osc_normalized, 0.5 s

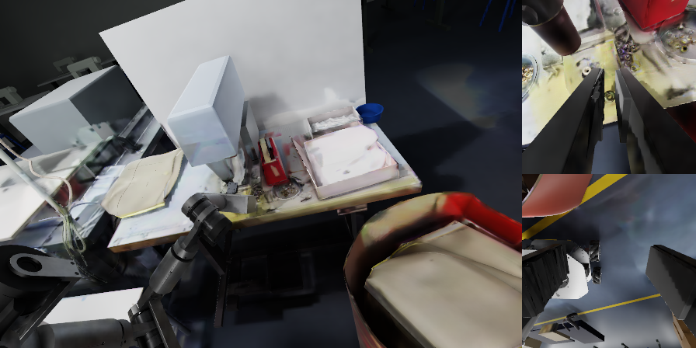R 501 -442 17, -21 2 -98, 0 -100 -2, 72. L 720 454 61, 64 27 -72, 23 -96 -15, 10. Base. Head 30 44. Camera 329 20 590, 61 50 -62, 42 -86 -28

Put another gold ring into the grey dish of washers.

[0.000, 0.000, 0.000, 0.000, 0.000, 0.000, -0.99, 0.705, -0.664, -0.170, -0.294, -0.096, -0.094, 0.88, 0.000, 0.000, -0.003, 0.000, 0.000]
